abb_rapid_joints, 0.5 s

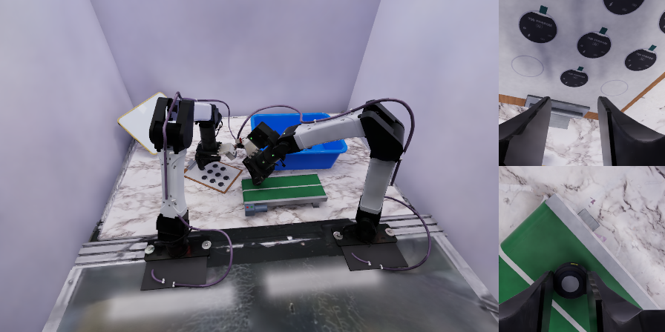R joints 57 99 66 -23 4 6, 225 32 72, 35 43 -83, 77 -64 -1, 29. L joints -16 115 85 -61 0 84, 364 243 41, -2 1 -100, -99 16 2, 40. Camera -386 112 710, 73 -6 -68, -8 -100 0
T_ROB_R: MoveAbsJ [57.1,98.7,65.7,-22.6,4.1,5.5], vmax, fine, tool0;
T_ROB_R: g_MoveTo 28.5;
T_ROB_L: MoveAbsJ [-16.2,114.7,85.1,-60.8,0.0,83.5], vmax, fine, tool0;
T_ROB_L: g_MoveTo 39.7;

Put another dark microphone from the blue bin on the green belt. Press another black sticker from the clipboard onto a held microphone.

T_ROB_R: g_MoveTo 46.3;
T_ROB_L: g_MoveTo 40.0;
